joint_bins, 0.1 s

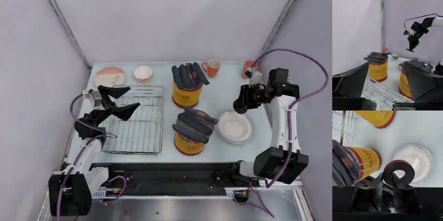R joints -16 76 80 -68 -35 -21, 275 -295 247, 49 45 -74, 32 -89 -33, 21. L joints 2 56 25 73 54 -37, 250 164 360, 46 -79 40, -87 -50 1, 86. Camera -176 11 953, 52 2 -86, 0 -100 -2

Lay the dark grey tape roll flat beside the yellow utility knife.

129 131 135 127 121 136 18 126 128 128 125 126 130 255
